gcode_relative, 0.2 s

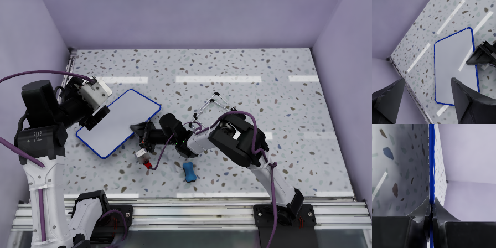R 303 222 58, 12 96 -24, 18 21 96, 5. L 257 283 322, 80 -41 -43, -59 -64 -49, 68. Camera -185 28 969, 49 0 -87, 0 -100 0

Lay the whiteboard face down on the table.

T1 G91 G1 X0.0 Y0.0 Z0.0 A0.0 B0.0 C0.0 S0.0
T2 G91 G1 X0.9 Y0.2 Z-1.3 A0.0 B0.3 C-0.2 S68.5
